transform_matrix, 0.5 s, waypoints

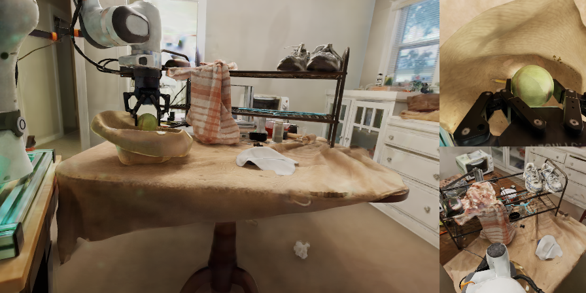R 353 126 114, 0 -1 -100, 100 -9 0, 64. Camera 189 -663 238, 47 85 -23, 88 -47 6
matrix: 0.089 0.996 0.001 0.353 0.996 -0.089 -0.011 0.126 -0.011 0.002 -1.000 0.114; gripper: 0.064

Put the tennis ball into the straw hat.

matrix: 0.079 0.997 -0.002 0.350 0.997 -0.079 -0.007 0.125 -0.007 -0.001 -1.000 0.075; gripper: 0.024
